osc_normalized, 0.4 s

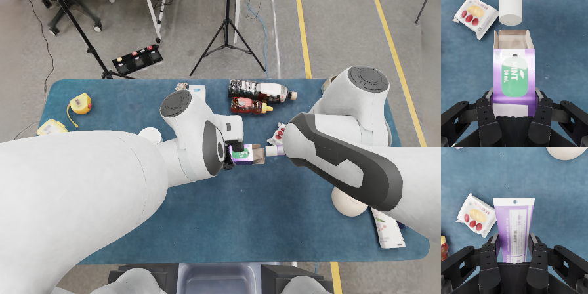R 430 -221 170, 0 3 -100, -100 -7 0, 40. L 410 -14 134, 3 -37 -93, -100 -7 0, 51. Camera 159 12 831, 37 1 -93, 4 -100 1

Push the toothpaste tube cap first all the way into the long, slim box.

[-0.012, 0.089, -0.053, -0.004, -0.002, 0.010, 1.00, -0.005, 0.000, 0.003, 0.000, 0.000, 0.000, 0.74]
